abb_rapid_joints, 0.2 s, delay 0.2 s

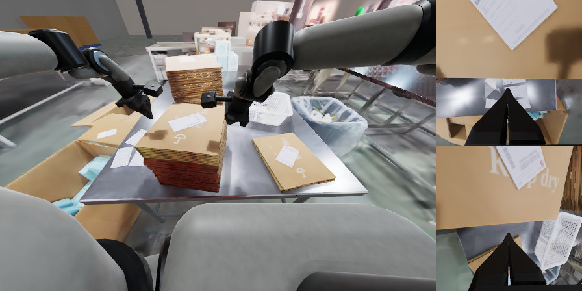R joints -96 40 -75 -123 57 62 -17, 427 20 240, 36 21 -91, 93 -6 36, 0. L joints -85 76 -72 -92 18 -5 -78, 466 322 240, 6 -24 -97, -98 15 -9, 0. Torso joints 517. Base. Camera 63 61 499, 69 0 -72, 0 -100 0
T_ROB_R: MoveAbsJ [-96.4,39.5,-74.9,-122.7,57.3,61.9,-16.7], vmax, fine, tool0;
T_ROB_R: g_MoveTo 0.0;
T_ROB_L: MoveAbsJ [-84.7,76.1,-72.4,-91.9,17.8,-5.4,-78.0], vmax, fine, tool0;
T_ROB_L: g_MoveTo 0.0;
Set_torso [517.4];
Set_base [0.0,0.0,0.0];

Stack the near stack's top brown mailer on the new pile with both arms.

T_ROB_R: MoveAbsJ [-94.3,38.2,-76.2,-122.1,56.8,61.4,-14.9], vmax, fine, tool0;
T_ROB_L: MoveAbsJ [-83.3,75.5,-72.7,-91.6,17.0,-5.3,-75.6], vmax, fine, tool0;
